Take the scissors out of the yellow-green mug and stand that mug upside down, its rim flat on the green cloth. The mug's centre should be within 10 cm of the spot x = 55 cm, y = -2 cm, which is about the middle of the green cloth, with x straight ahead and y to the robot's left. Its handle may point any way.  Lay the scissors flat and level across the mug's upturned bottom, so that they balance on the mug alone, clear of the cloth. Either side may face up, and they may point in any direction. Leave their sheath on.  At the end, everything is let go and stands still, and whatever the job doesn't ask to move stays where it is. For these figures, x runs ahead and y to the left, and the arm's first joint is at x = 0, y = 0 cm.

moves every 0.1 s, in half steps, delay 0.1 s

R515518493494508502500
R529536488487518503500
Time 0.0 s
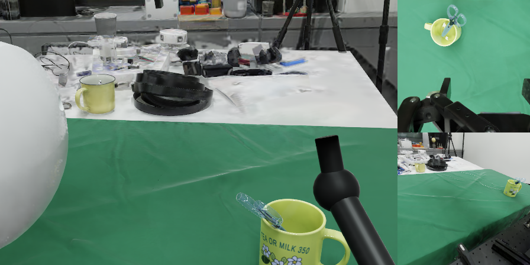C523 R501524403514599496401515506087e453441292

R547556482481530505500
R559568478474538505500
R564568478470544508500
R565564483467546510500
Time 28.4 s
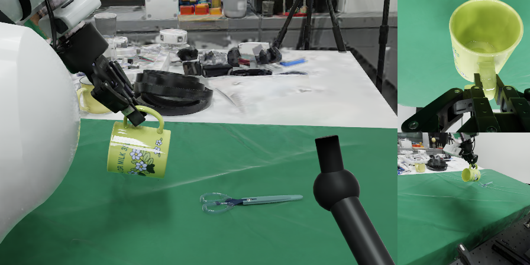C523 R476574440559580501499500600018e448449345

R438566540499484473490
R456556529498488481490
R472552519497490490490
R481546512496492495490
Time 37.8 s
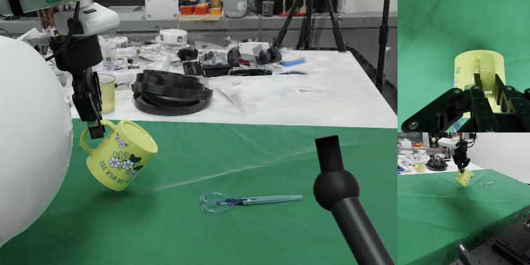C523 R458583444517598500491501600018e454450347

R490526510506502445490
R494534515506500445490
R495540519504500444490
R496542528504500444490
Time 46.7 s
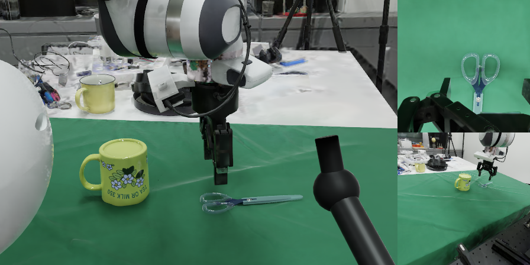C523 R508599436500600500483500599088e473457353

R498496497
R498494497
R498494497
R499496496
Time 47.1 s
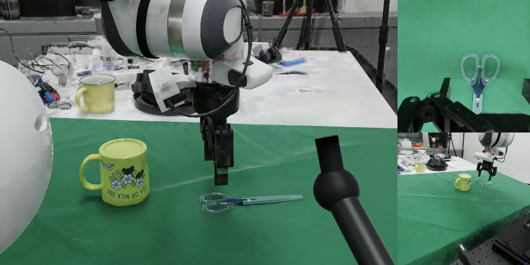C523 R508599436500600500483500599088e473458354

R499496496
R499496496
R499496496
R499496496
R499524496
R498552497500502500500
R498570497
R501580502502504499500
R502574506
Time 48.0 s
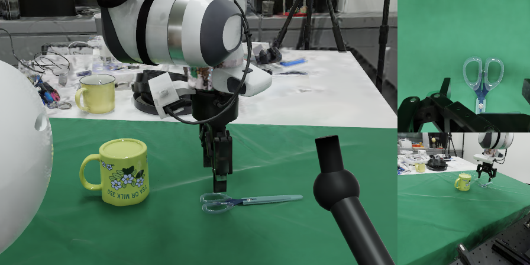C523 R508603435499600498483501599088e474459356

R505562509
R506546511
R507534515
R507524515
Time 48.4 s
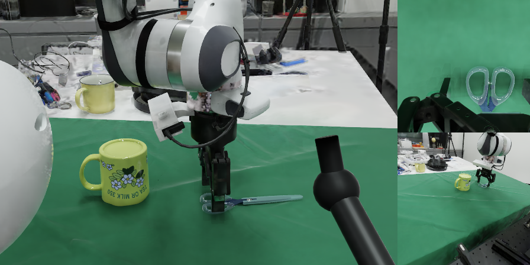C523 R507611434499600498483502599088e475463359

R508518517
R507516515
R507514515
R507516515
R507516515
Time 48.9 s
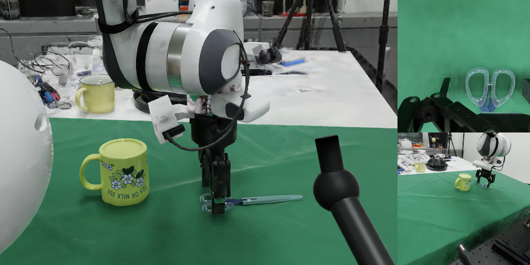C523 R507612434499600498483501599088e476463360

R506514511
R503512508
R504506505500502497460
R501500502499502498460
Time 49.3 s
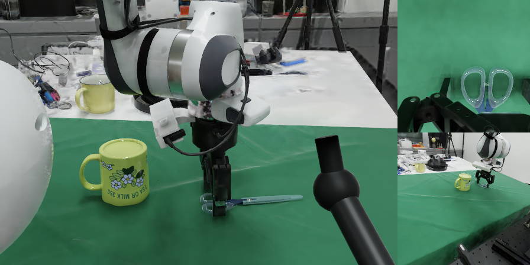C523 R508614436499600500484500599086e476465361

R500496500499500498460
R500496497500500500460
R501498494498500501460
R500500490498500501460
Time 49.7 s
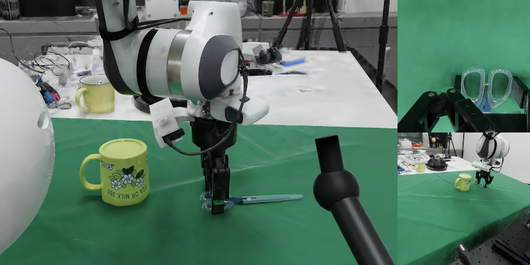C523 R508614437500600500485500599062e476465362

R498500491498500501460
R498500491498500501460
R498500491
R498500491
R498500491
R498500491
R498480491
R498460491
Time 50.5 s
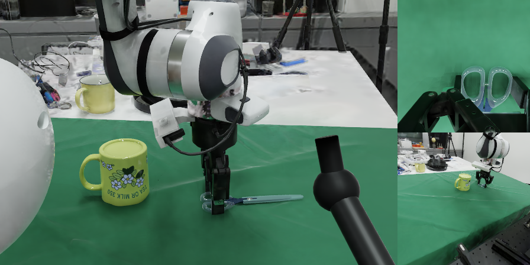C523 R508614437500600500485500599062e475465362

R498430494
R498402501
R497412502
R496434501
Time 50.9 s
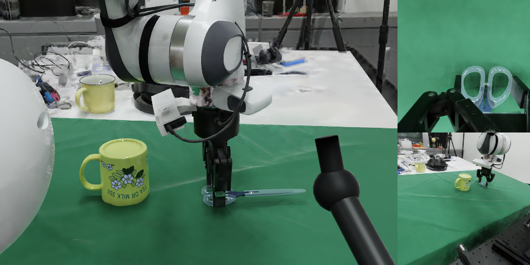C523 R509608436499600498486502599062e475462359

R494462499
R494480499
R496488501
R496488505
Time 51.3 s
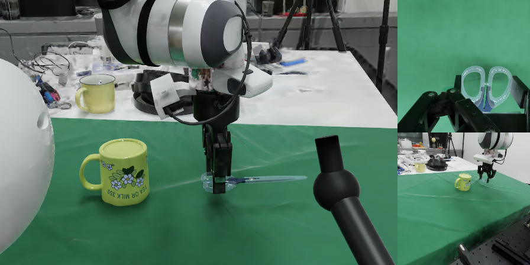C523 R508603435500600498486502599062e473459356

R498488507
R498490507
R496494505
R498500504
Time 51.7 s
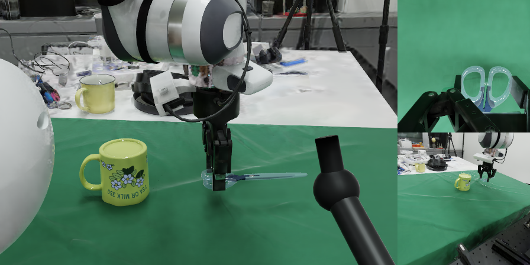C523 R509601436500600499486501599062e473458355

R497502502
R498504504
R498504504
R500502503
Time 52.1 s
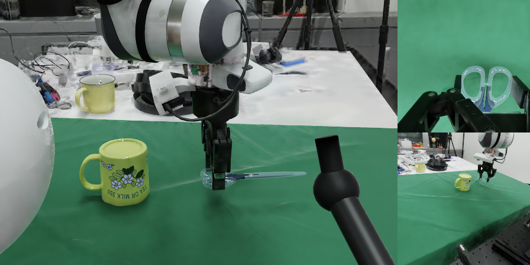C523 R508601436500600499485501599062e473458355

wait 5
R485476504
R469450506
R442420510
R416398506
